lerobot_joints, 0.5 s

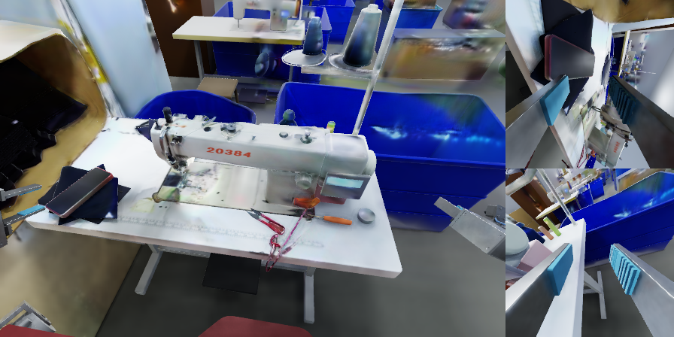R joints 101 -71 78 118 11 -58 -142, 448 -400 118, 90 16 -41, -1 -92 -39, 44. L joints -91 -75 23 -128 -63 101 -55, 332 590 117, 86 -9 -49, 49 -3 87, 48. Torso joints 0. Base. Head 9 46. Camera 56 10 586, 69 10 -72, 15 -99 0
{"right_j1.pos": 100.7, "right_j2.pos": -70.8, "right_j3.pos": 78.2, "right_j4.pos": 118.0, "right_j5.pos": 11.2, "right_j6.pos": -57.8, "right_j7.pos": -142.2, "right_grip.pos": 59, "left_j1.pos": -90.7, "left_j2.pos": -75.4, "left_j3.pos": 22.5, "left_j4.pos": -128.0, "left_j5.pos": -62.8, "left_j6.pos": 100.6, "left_j7.pos": -55.1, "left_grip.pos": 65, "t1.pos": 0.0, "forward.pos": 0.0, "left.pos": 0.0, "turn_left.pos": 0.0, "pan.pos": 8.6, "tilt.pos": 45.7}

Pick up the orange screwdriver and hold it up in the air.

{"right_j1.pos": 100.3, "right_j2.pos": -68.9, "right_j3.pos": 77.3, "right_j4.pos": 116.7, "right_j5.pos": 10.2, "right_j6.pos": -53.7, "right_j7.pos": -140.8, "right_grip.pos": 60, "left_j1.pos": -91.8, "left_j2.pos": -74.3, "left_j3.pos": 22.0, "left_j4.pos": -128.9, "left_j5.pos": -63.1, "left_j6.pos": 101.6, "left_j7.pos": -56.0, "left_grip.pos": 60, "t1.pos": 0.0, "forward.pos": 0.0, "left.pos": 0.0, "turn_left.pos": 0.0, "pan.pos": 8.5, "tilt.pos": 45.6}
